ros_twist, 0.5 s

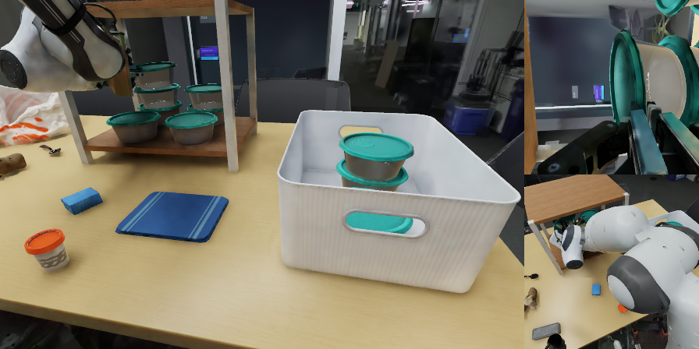R 655 498 239, 93 36 -13, -12 -6 -99, 12. Camera 174 -316 338, 71 54 -46, 59 -80 -2

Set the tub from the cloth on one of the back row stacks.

twist: {linear: {x: 0.001, y: 0.000, z: 0.000}, angular: {x: 0.00, y: 0.00, z: 0.00}}
gripper: {position: 0.000}
